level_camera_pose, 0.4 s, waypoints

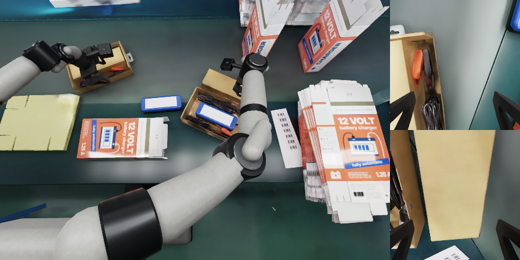R 196 681 373, 1 100 2, 44 -2 90, 88. L -359 644 414, 28 95 15, 30 6 -95, 85. Camera 788, -1 96 26, 100 1 0
R549670343501600502544498590088 L410661353528595515530506405085

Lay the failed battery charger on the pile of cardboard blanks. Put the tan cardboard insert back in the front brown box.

R549673343501600501544499590090 L444665339534594508517503402085
